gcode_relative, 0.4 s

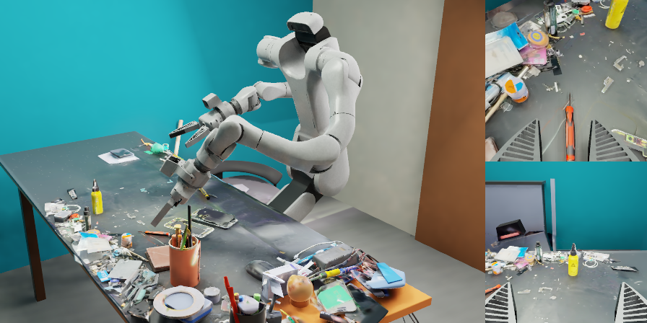R 215 -260 224, 94 0 -35, 0 -100 1, 119. L 430 5 71, 41 -45 -79, -73 -69 2, 59. Base. Camera 1061 1448 830, -52 -78 -34, -84 55 0

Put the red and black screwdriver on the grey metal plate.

T2 G91 G1 X9.2 Y-0.5 Z-0.5 A0.5 B-0.3 C-0.4 S59.8
